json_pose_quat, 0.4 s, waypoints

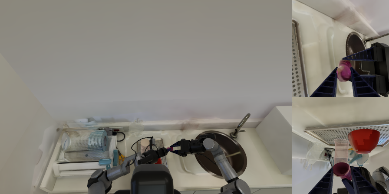R 407 -181 122, 20 78 -59, -98 17 -11, 35. L 403 -161 130, 53 -73 -43, -15 -58 80, 27. Camera -86 -21 1191, 69 1 -72, -2 -100 -3
{"right": {"position": [0.407, -0.181, 0.122], "rotation": [0.373, -0.594, 0.666, 0.252], "gripper": 0.035}, "left": {"position": [0.403, -0.161, 0.130], "rotation": [0.453, 0.843, 0.063, 0.282], "gripper": 0.027}}

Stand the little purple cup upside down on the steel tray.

{"right": {"position": [0.406, -0.181, 0.123], "rotation": [0.374, -0.594, 0.666, 0.252], "gripper": 0.050}, "left": {"position": [0.403, -0.161, 0.128], "rotation": [0.451, 0.844, 0.065, 0.283], "gripper": 0.020}}
